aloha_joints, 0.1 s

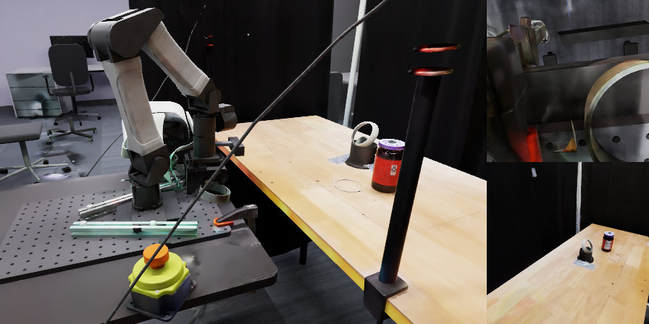R joints 30 80 34 -46 -1 34, 109 94 10, -4 0 -100, -7 -100 0, 53. Camera 8 -718 398, 28 89 -37, 95 -30 0
[0.519, 1.391, 0.592, -0.806, -0.022, 0.586, 0.72]

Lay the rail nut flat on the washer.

[0.515, 1.398, 0.588, -0.797, -0.018, 0.582, 0.71]
